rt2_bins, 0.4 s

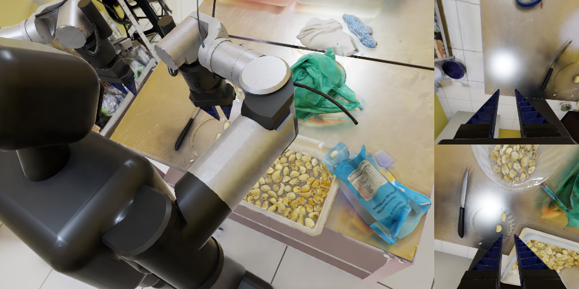R 345 -16 85, -1 -1 -100, 40 -92 0, 26. L 301 295 129, 0 1 -100, 17 -99 -1, 37. Camera 29 -436 814, 27 46 -85, 48 -83 -29

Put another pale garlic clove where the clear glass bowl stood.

0 98 48 129 129 127 177 172 128 128 128 128 128 128 162
